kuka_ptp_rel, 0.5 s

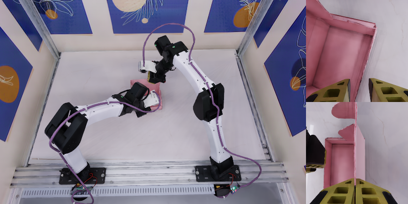R joints 28 132 134 -76 -29 -61, 410 -2 169, 0 55 -84, 100 5 3, 1. L joints -42 99 61 -16 1 30, 322 14 72, 42 -39 -82, -89 -37 -27, 24. Camera -179 -11 955, 51 -1 -86, -2 -100 0

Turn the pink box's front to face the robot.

R: GRIP(0.0)
L: PTP_REL {A1 1.93, A2 6.40, A3 9.05, A4 -9.08, A5 2.86, A6 10.80}
L: GRIP(23.9)
